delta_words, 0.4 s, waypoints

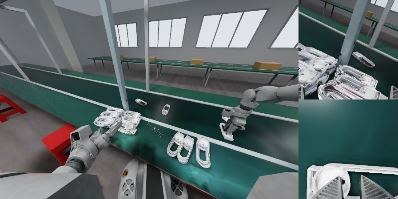R 634 591 433, 0 100 0, 32 0 95, 26. L -229 404 332, 2 35 94, 95 -30 10, 119. Base. Camera 611, 0 55 84, 100 0 0

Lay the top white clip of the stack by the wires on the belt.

R left 7 up 42 near 2 ccw 8 open 7 L right 0 close 1 B500500500
